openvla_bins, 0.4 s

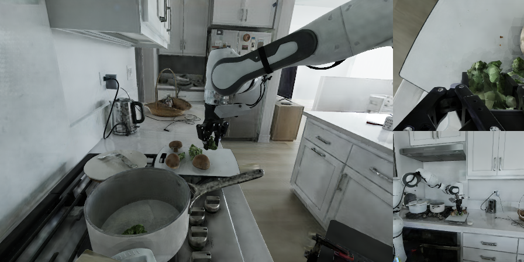R 56 57 737, -7 93 35, -82 15 -55, 43. Camera 408, 5 -93 -35

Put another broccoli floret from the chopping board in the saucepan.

129 105 120 128 127 128 88
